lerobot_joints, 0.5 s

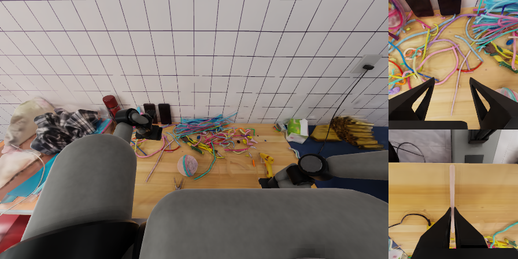R joints -64 73 -108 -115 -72 -21 -33, 233 -241 59, 0 1 -100, 2 100 1, 5. L joints 0 30 10 -122 51 89 20, 501 281 133, 41 -3 -91, -9 -100 -1, 74. Torso joints 665. Base. Camera 63 60 631, 70 0 -71, 0 -100 -1
{"right_j1.pos": -64.1, "right_j2.pos": 73.2, "right_j3.pos": -108.5, "right_j4.pos": -115.4, "right_j5.pos": -71.5, "right_j6.pos": -21.2, "right_j7.pos": -32.9, "right_grip.pos": 6, "left_j1.pos": 0.3, "left_j2.pos": 29.5, "left_j3.pos": 9.6, "left_j4.pos": -122.0, "left_j5.pos": 51.0, "left_j6.pos": 89.4, "left_j7.pos": 19.5, "left_grip.pos": 82, "t1.pos": 664.9, "forward.pos": 0.0, "left.pos": 0.0, "turn_left.pos": 0.0}

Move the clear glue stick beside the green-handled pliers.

{"right_j1.pos": -64.2, "right_j2.pos": 73.2, "right_j3.pos": -108.7, "right_j4.pos": -115.4, "right_j5.pos": -71.3, "right_j6.pos": -21.3, "right_j7.pos": -33.2, "right_grip.pos": 0, "left_j1.pos": 0.3, "left_j2.pos": 29.5, "left_j3.pos": 9.6, "left_j4.pos": -122.0, "left_j5.pos": 51.0, "left_j6.pos": 89.4, "left_j7.pos": 19.5, "left_grip.pos": 83, "t1.pos": 664.9, "forward.pos": 0.0, "left.pos": 0.0, "turn_left.pos": 0.0}
